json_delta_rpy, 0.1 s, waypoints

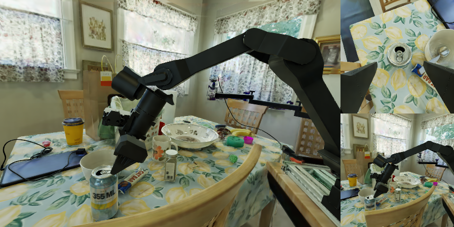R 540 19 151, 46 20 -86, 41 -91 1, 84. Camera 365 348 356, 14 -97 -21, -99 -16 7

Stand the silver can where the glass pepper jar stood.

{"arm": {"position": {"x": 4.5, "y": 2.6, "z": -9.0}, "rotation": {"roll": 0.1, "pitch": 0.0, "yaw": 0.2}, "grip": 1.00}}
